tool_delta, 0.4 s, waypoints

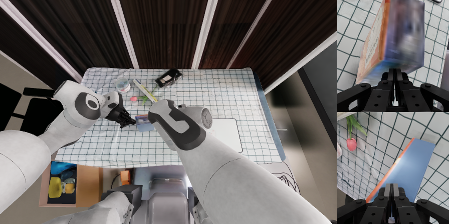R -59 659 250, -57 77 29, 25 50 -83, 2. L -184 653 230, 54 84 -6, 29 -26 -92, 2. Camera 865, 0 92 40, 100 0 0

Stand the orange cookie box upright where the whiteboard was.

R481506516499498499499 L485509505499497501499
